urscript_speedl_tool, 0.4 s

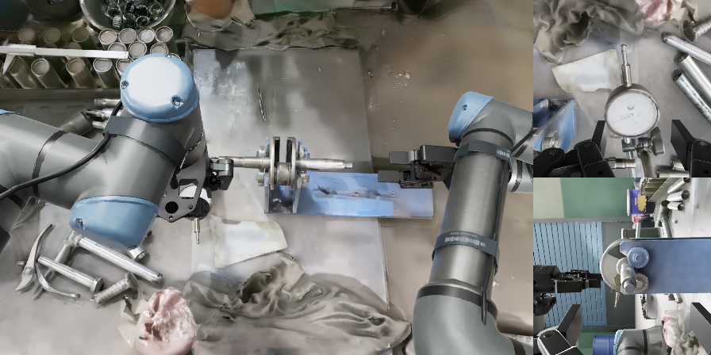R 208 855 300, -100 1 4, 1 100 0, 88. L -111 785 237, -2 100 -6, -100 -2 0, 57. Camera 1048, 1 95 31, 100 -1 0

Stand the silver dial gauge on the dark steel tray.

speedl(in_tool([0.000, 0.000, 0.000, 0.00, 0.00, 0.00]), a=5) # right
rq_move(0) # right
speedl(in_tool([-0.037, 0.012, -0.001, -0.08, 0.18, 0.39]), a=5) # left
rq_move(152) # left
